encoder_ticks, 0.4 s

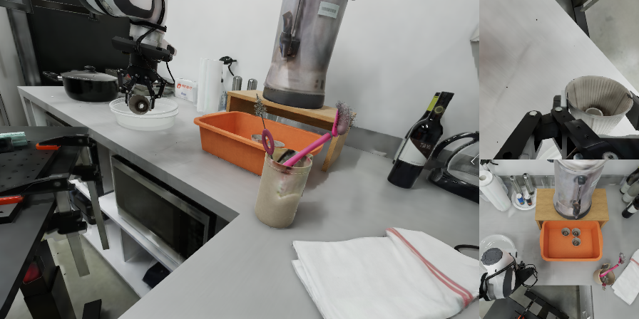R joints -1 9 32 -148 -7 148 -39, 336 221 125, -13 -6 -99, -96 25 11, 59. Camera 318 -512 299, 43 80 -42, 90 -41 14
2038,2152,2409,360,1968,3729,1609,59

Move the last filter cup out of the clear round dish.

2080,2271,2310,372,1758,3896,1602,18
